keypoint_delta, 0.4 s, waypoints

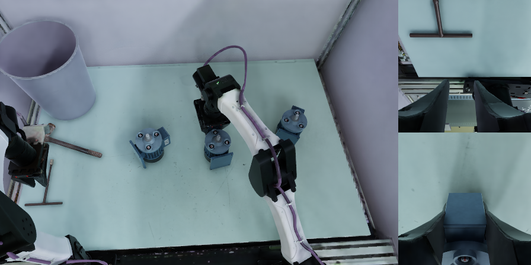R 60 844 470, -6 97 22, 96 0 27, 44. L -441 792 264, 1 100 -2, 100 -1 6, 30. Camera 926, 2 88 47, 100 -2 0

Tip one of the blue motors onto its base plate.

R514491499522497533516499485
